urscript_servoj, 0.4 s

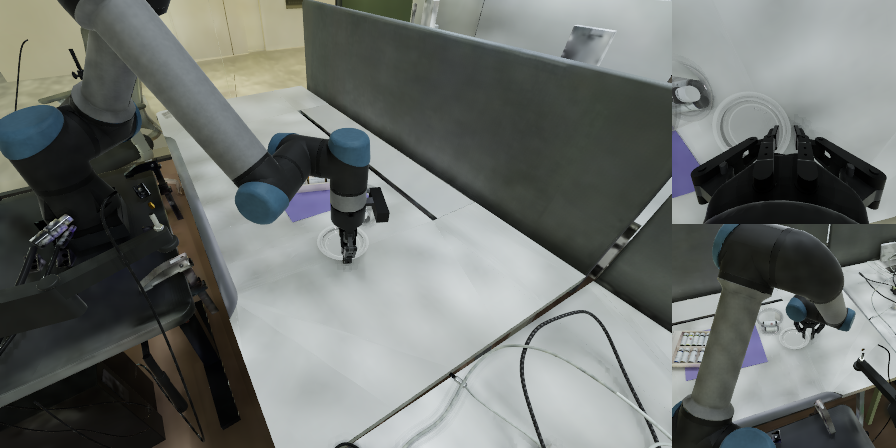R joints -229 -49 102 -143 -90 -24, 505 -378 33, 0 0 -100, -43 -90 0, 24. Camera 218 -810 583, 38 64 -66, 86 -51 0
servoj([-3.9980, -0.8509, 1.7729, -2.4939, -1.5717, -0.4168])
rq_move(182)

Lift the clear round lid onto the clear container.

servoj([-3.9997, -0.8412, 1.7810, -2.5127, -1.5717, -0.4247])
rq_move(254)
